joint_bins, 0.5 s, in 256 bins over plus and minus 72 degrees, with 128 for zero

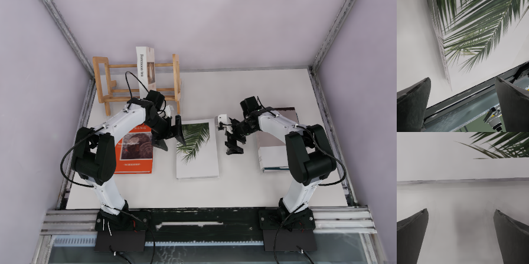R joints 19 102 63 -35 -44 -64, 302 -106 64, -3 72 -69, 100 1 -4, 81. L joints -20 105 76 -53 26 -23, 284 114 93, -3 -45 -89, 3 -89 45, 80. Camera -139 -19 965, 48 3 -88, 0 -100 -4

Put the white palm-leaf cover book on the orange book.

132 137 120 150 129 134 255 125 135 120 145 128 124 254
